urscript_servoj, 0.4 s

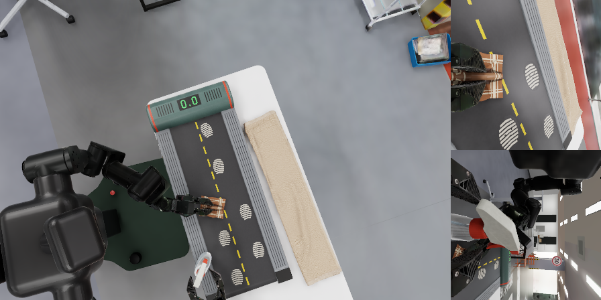R joints 95 -111 -45 -80 -94 -55 87, 332 -247 242, -15 99 -5, 99 15 0, 70. L joints -3 12 -35 -126 33 63 37, 422 -37 80, 72 -28 -63, -37 -93 0, 12. Camera 490 21 1477, 4 12 -99, 97 -25 1
servoj([1.6649, -1.9384, -0.7864, -1.3892, -1.6375, -0.9524, 1.5210]) # right
rq_move(67) # right
servoj([-0.0481, 0.2039, -0.6169, -2.2013, 0.5818, 1.0965, 0.6485]) # left
rq_move(224) # left

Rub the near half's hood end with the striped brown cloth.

rq_move(66) # right
servoj([-0.1936, 0.1332, -0.7494, -2.0417, 0.6322, 1.0642, 0.6879]) # left
rq_move(255) # left
